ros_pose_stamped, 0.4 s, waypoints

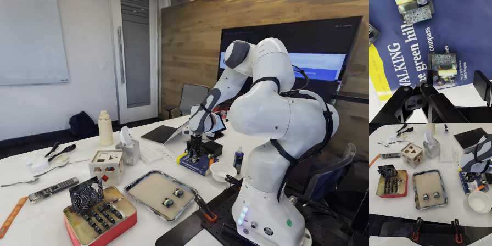R 496 -274 68, -3 1 -100, -100 8 3, 57. Camera -131 487 664, 65 -68 -35, -70 -71 6
pose: {position: {x: 0.4959, y: -0.2740, z: 0.0685}, orientation: {x: 0.680, y: -0.734, z: -0.014, w: 0.005}}
gripper: {position: 0.0567}

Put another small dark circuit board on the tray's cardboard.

pose: {position: {x: 0.5062, y: -0.2786, z: 0.0576}, orientation: {x: 0.675, y: -0.737, z: -0.002, w: -0.001}}
gripper: {position: 0.0569}
